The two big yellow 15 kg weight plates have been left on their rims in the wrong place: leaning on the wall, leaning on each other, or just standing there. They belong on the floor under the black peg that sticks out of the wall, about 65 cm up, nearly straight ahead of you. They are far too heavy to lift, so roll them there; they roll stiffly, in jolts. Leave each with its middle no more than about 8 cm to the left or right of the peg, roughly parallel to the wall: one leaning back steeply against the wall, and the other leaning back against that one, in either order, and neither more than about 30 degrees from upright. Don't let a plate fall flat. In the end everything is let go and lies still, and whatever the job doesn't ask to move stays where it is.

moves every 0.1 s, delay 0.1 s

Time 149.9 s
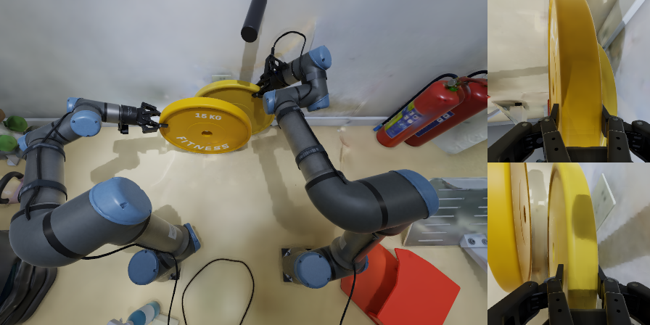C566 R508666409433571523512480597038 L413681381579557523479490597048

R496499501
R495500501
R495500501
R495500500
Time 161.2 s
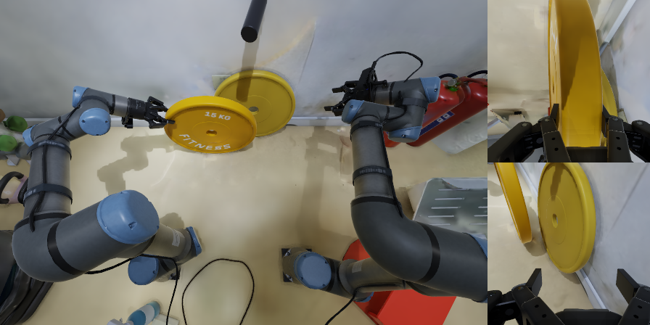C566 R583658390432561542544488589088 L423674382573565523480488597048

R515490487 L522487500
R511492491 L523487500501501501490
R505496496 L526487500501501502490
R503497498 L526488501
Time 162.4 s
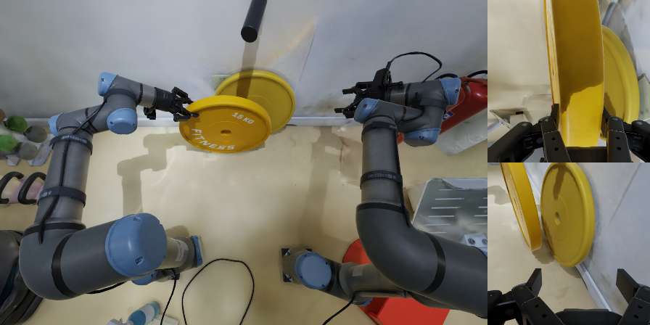C566 R589655385432560542544488589088 L451664382571567522485484598048

L514497501501500503490
L512498501500500504490
L509498501500500505490
L508498501500500504490
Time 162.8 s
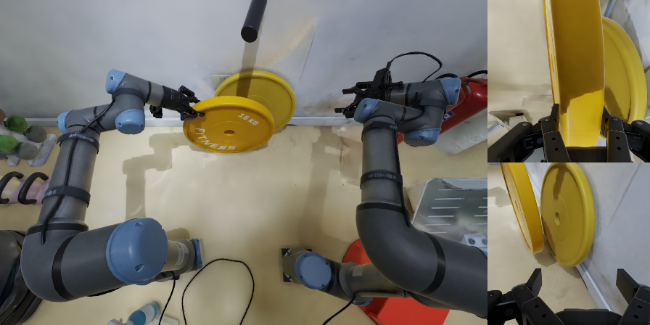C566 R589654385432560542544488589088 L458663382569569522486483598048

L500500500500500500490
L500500500
L495501499
L495501500
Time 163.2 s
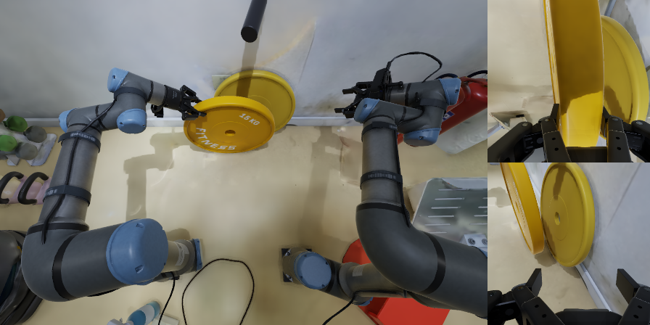C566 R589654385432560542544488589088 L458663382568570522487483598048

L495501500
L496501500
L495501500
L495501500
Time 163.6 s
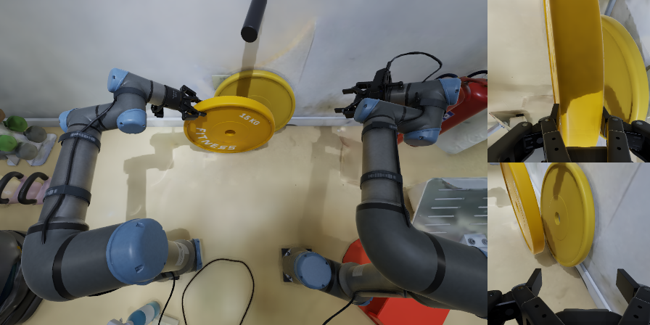C566 R589654385432560542544488589088 L458663382569569522486483598048

L496501500
L496501500
L500500501500499503490
L504500501501499505490
L507499501501499505490
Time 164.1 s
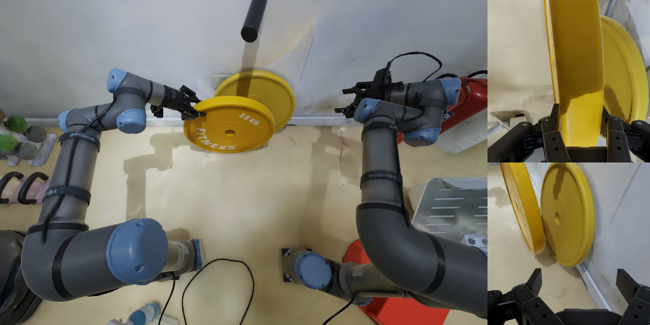C566 R589654385432560542544488589088 L458663382568570522486483598048

L509497501501500504490
L512496500
L514495500500501503490
L514495500500501503490
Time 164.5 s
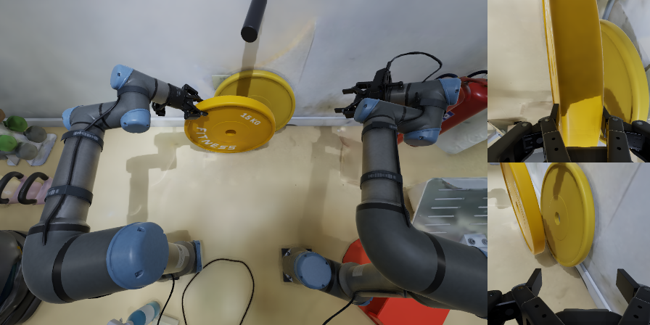C566 R589654385432560542544488589088 L460662383563574523486482597048

L515495500500501504490
L516495500500501503490
L518494500500501503490
L520494500
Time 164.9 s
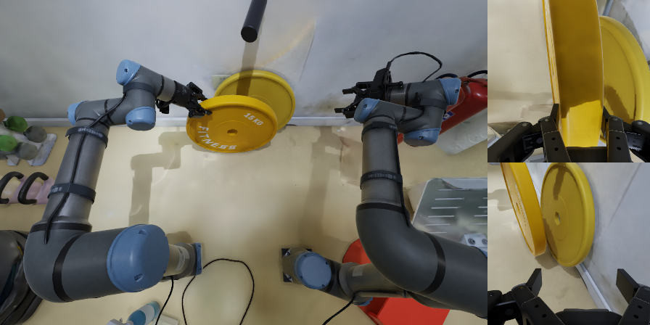C566 R589654385432560542544488589088 L465661383560577522488481597048

L522494500500501502490
L523494500
L525494500501502501490
L526495500
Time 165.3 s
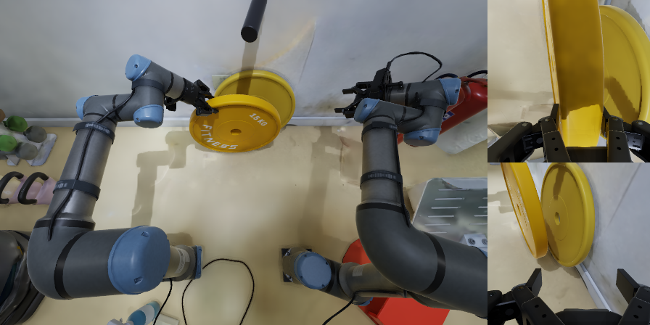C566 R589654385432560542544488589088 L472659383559578522489481598048

L527495500501503501490
L528496500500502502490
L529497500500503502490
L531497500
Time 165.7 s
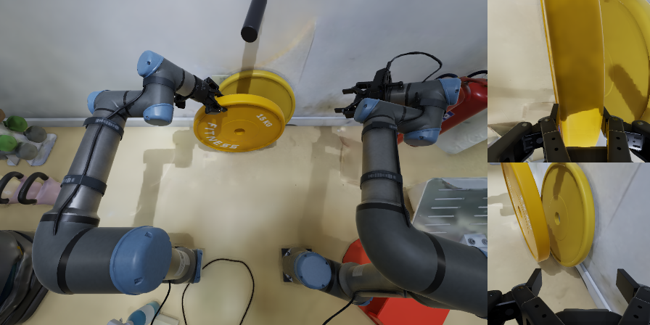C566 R589654385432560542544488589088 L481657384558579521492480598048

L531498500500503502490
L532499500500502502490
L533500500500503503490
L532501500
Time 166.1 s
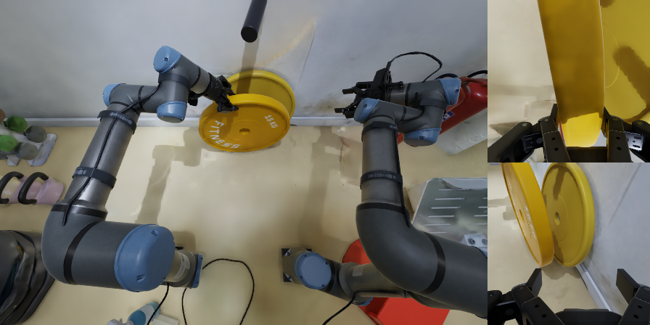C566 R589654385432560542544488589088 L493656384557580520495479598048

L530502500500502502490
L525503500
L522503500500501502490
L517503501500501503490
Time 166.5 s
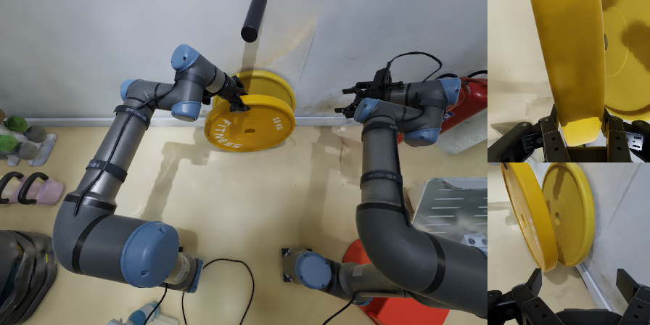C566 R589654385432560542544488589088 L504656383556580518498479598048

L515503501500501504490
L511503501500500504490
L508503501500499503490
L503502501
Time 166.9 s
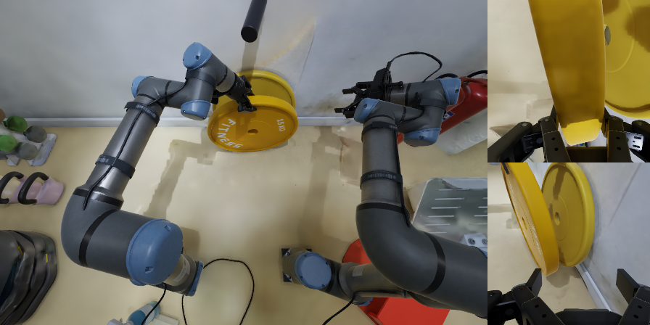C566 R589654385432560542544488589088 L510657383554582518500479598048

L500502501
L499501501
hold
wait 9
L499501501500500501517
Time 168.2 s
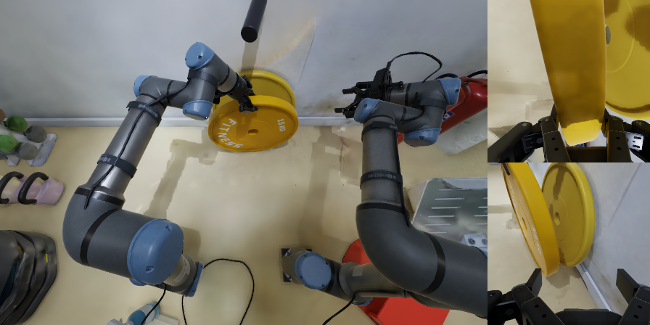C566 R589654385432560542544488589088 L511657384553583518499479598048

L499501501500500501517
L499501501500500501517
L501500500500500500511
hold
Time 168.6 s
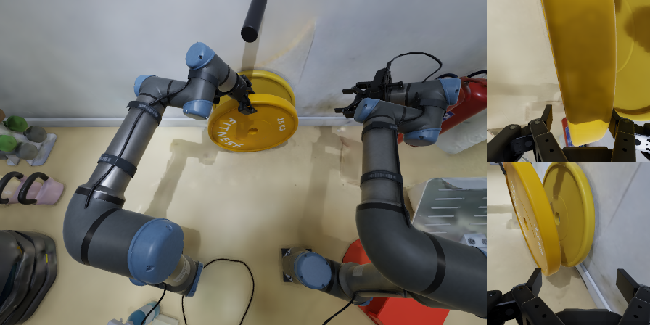C566 R589654385432560542544488589088 L510657384552583518499479598065

hold
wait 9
L500500501503500501500
L500501501505499501500
L499502502511498502500
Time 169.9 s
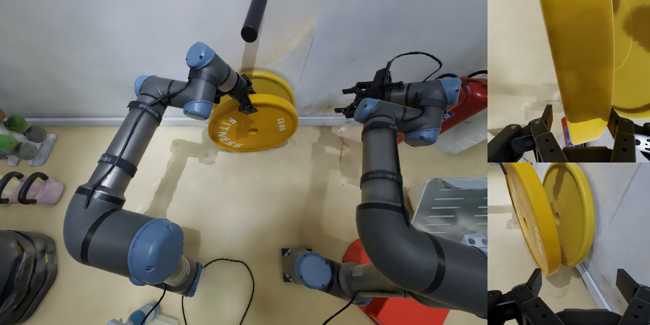C566 R589654385432560542544488589088 L511657384552583520499477597065

L499501503514497501500
L499500504517496502500
L499500504516496502500
L499501503513497502500
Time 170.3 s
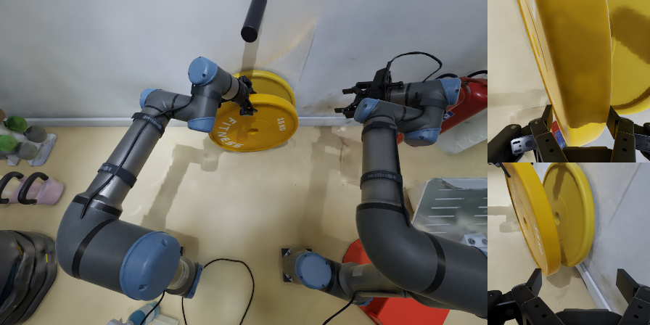C566 R589654385432560542544488589088 L511657386549579536496460592065

L499501502509498501500
L499501501504499500500
L499500500
L499500502
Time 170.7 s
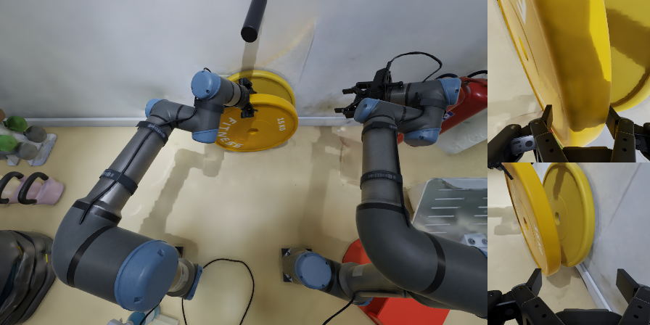C566 R589654385432560542544488589088 L511658387547575546494451587065

L499500504499500500500
L499500507498500500500
L498500508497500500500
L498500510497500500500
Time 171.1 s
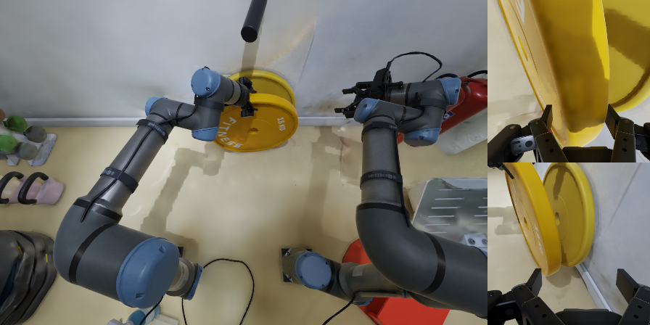C566 R589654385432560542544488589088 L511658388548576544494452588065

L498501511497500500500
L498501513497500500500
L498501513496500500500
L498501514496500500500
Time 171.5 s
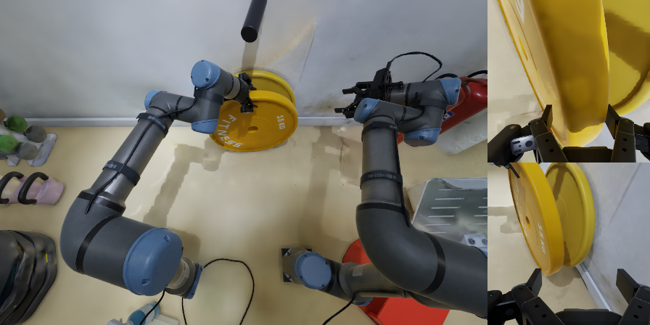C566 R589654385432560542544488589088 L510658392548578541494456590065

L498502514495500500500
L497502515496500500500
L497502515495500500500
L498502515496499500500
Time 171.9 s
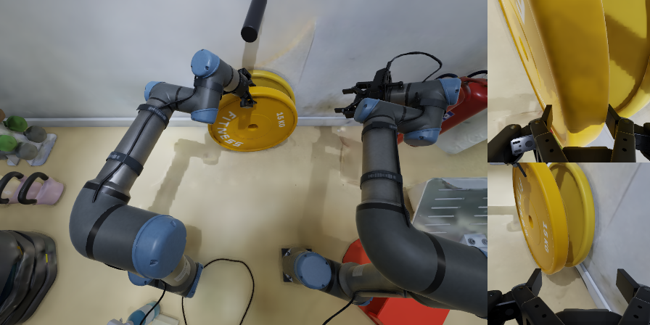C566 R589654385432560542544488589088 L510658397548580537494461592065

L498502514496499499500
L498502513496500499500
L500500500500500500500
L500500500
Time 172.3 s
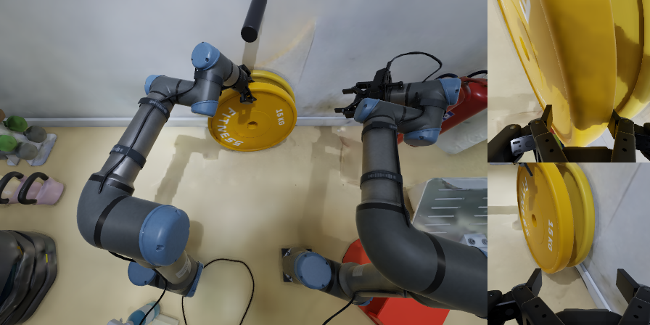C566 R589654385432560542544488589088 L510658401548581534494465593065

L500501495
L500500495
L499500495
L500500495
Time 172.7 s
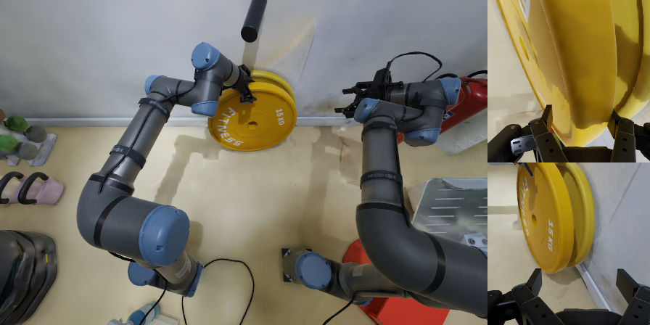C566 R589654385432560542544488589088 L510658400548580535494463593065

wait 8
L499501501
hold
L499501504499500500500
L499502506498500500500
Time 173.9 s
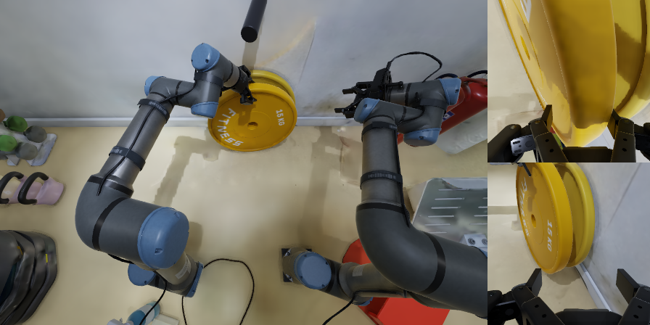C566 R589654385432560542544488589088 L510658400548580535494464593065

L499502508
L499501508498500500500
L499502509497500500500
L499502510497500500500
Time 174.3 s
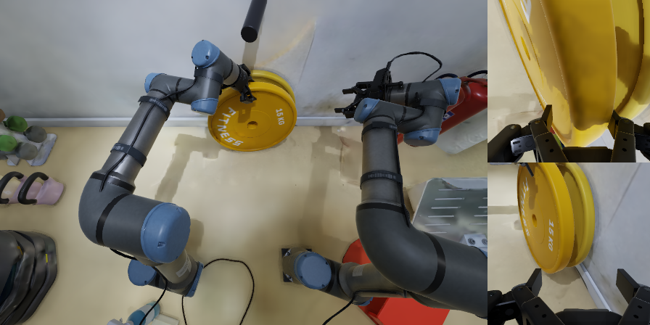C566 R589654385432560542544488589088 L510659402548581533494466594065

L500502509
L500502507498500500500
L500502505
L500502504
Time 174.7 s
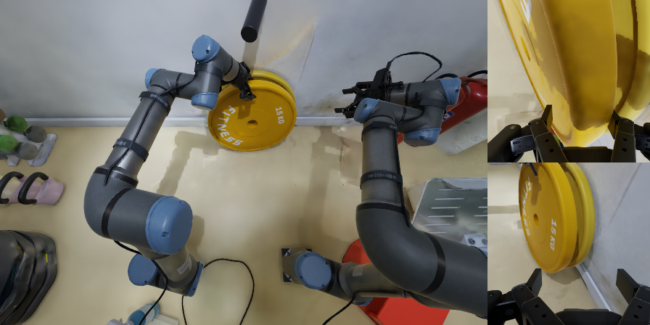C566 R589654385432560542544488589088 L509659404548582531494469595065

L499500502499500499505
L498498501499500499505
L497495499499500500507
L495492500
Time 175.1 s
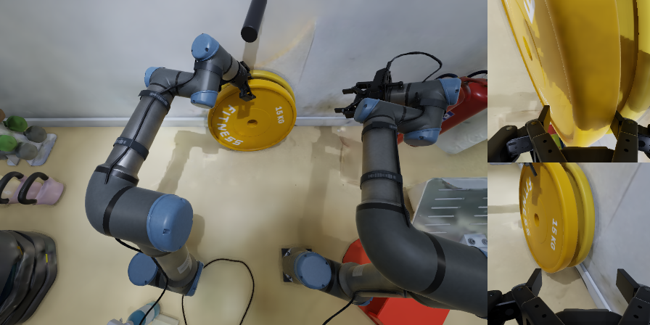C566 R589654385432560542544488589088 L509659405548582529493470595070

L500500500
hold
L503504502
L502502498
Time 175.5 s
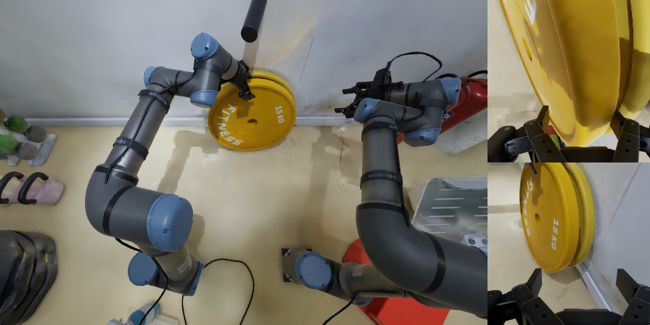C566 R589654385432560542544488589088 L509659405548582530493469595072

L502502498
L502502498
L502502499
L502502499
L502502499
L502502499
L502502498
L502501498
L501500498499500500508
L501500498499500500508
L500498499499500500511
L499496501
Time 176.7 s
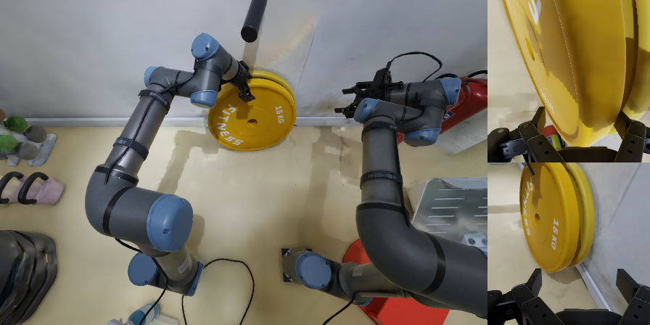C566 R589654385432560542544488589088 L509659404548583529493471595080

L499494501500500499507
L500500500500500500500
L500500500
hold
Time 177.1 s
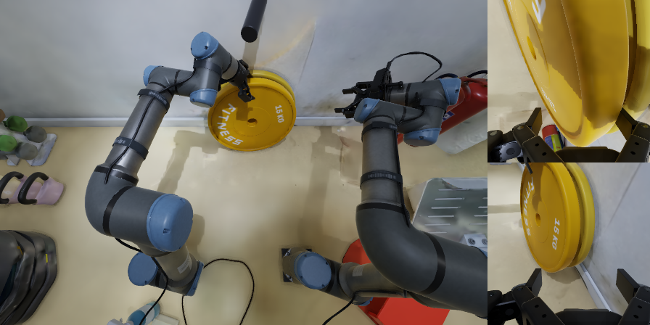C566 R589654385432560542544488589088 L509659405548583529493471595088

L502505501
L502505501
L502504501
L502504499
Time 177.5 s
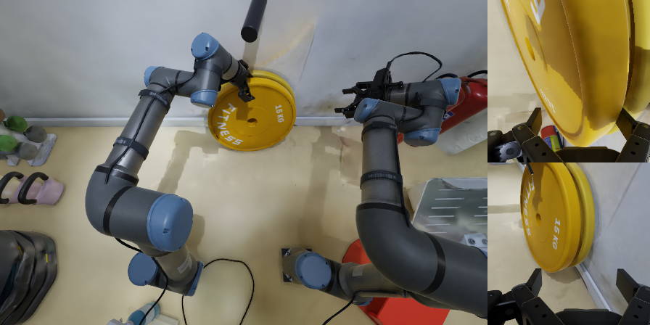C566 R589654385432560542544488589088 L509659405548583530493470595088

L502504499
L502504499
L502503499
L502503499
L502502499
L501501499
L501498500
L501495501
L500491502
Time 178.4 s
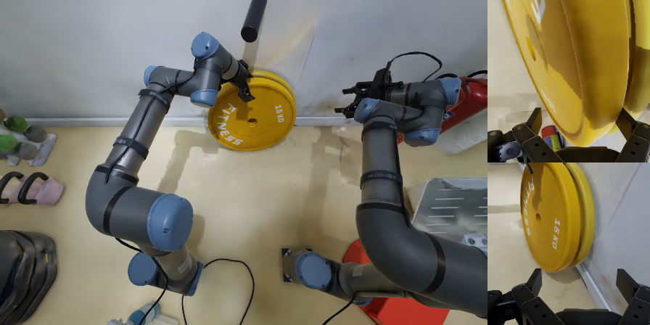C566 R589654385432560542544488589088 L509659405547583529493471595088

L500488502
L498486502
L497485502
L494483501
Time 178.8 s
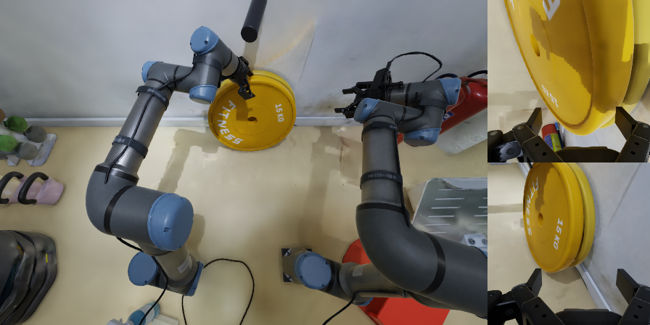C566 R589654385432560542544488589088 L509655405548583528493471596088

L493481500
L492481498
L492483498
L494489499
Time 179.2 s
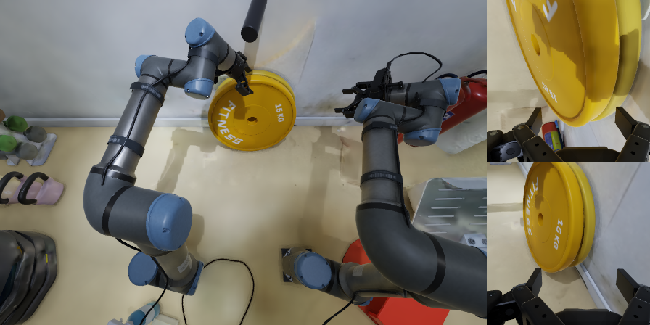C566 R589654385432560542544488589088 L506649404548583528493471596088

L497493501
L500497501
L500497501
L499498501
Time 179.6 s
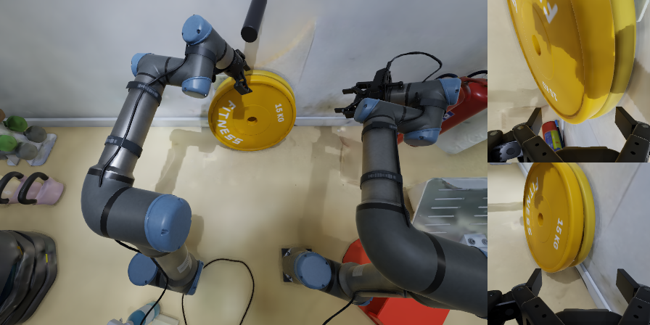C566 R589654385432560542544488589088 L505648404548583528493471596088

L499498501
L500498501
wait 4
L498498498
L497496495
L491492487
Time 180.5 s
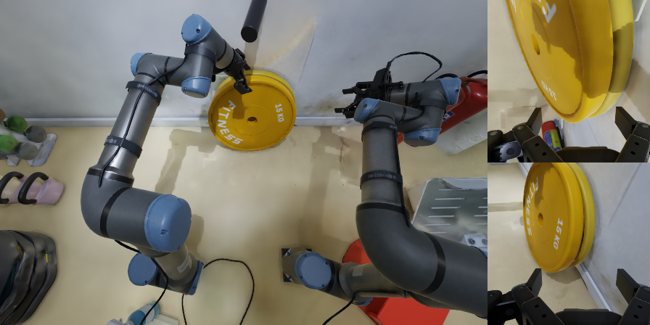C566 R589654385432560542544488589088 L505647404548583529493471595088

L488491481
L480490472
L476490467
L468491460
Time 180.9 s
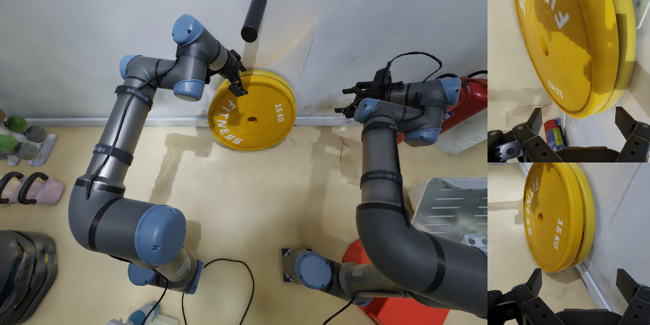C566 R589654385432560542544488589088 L500643396548583529493471595088

L465492457
L461495455
L461496456
L463499460
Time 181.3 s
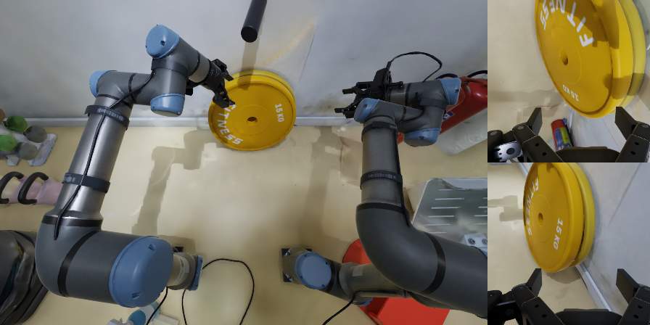C566 R589654385432560542544488589088 L488640381548583529493470595088

L466499464
L472500471
L476500476
L484502484
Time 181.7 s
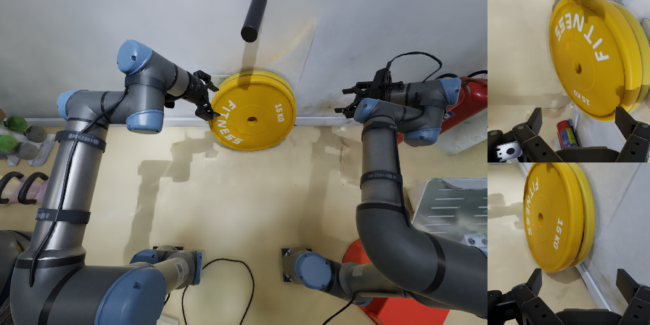C566 R589654385432560542544488589088 L476639368548583529493470595088

L489502488
L495502494
L498501497
hold
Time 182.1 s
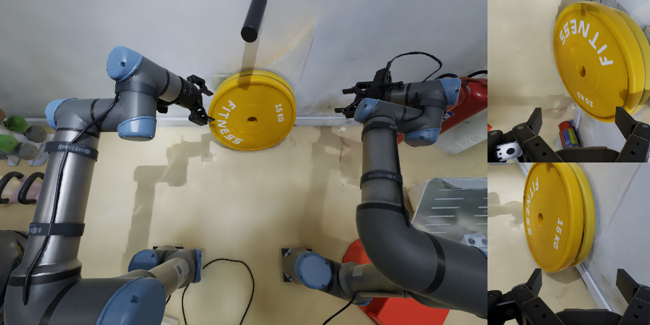C566 R589654385432560542544488589088 L472639365548583529493470595088

hold
hold
hold
hold
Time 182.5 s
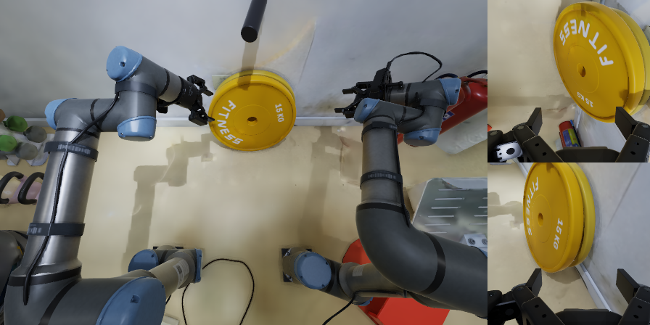C566 R589654385432560542544488589088 L472639364548583529493470595088

hold
hold
hold
hold
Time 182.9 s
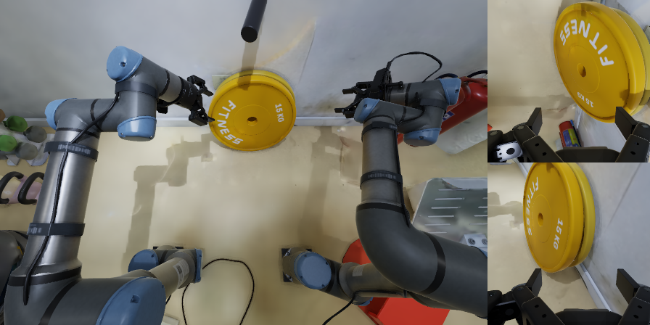C566 R589654385432560542544488589088 L472640364548583529493471595088

hold
hold
hold
hold
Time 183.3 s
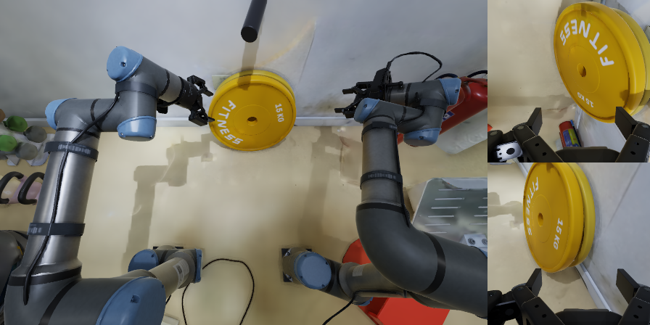C566 R589654385432560542544488589088 L472640364548583529493471595088

done
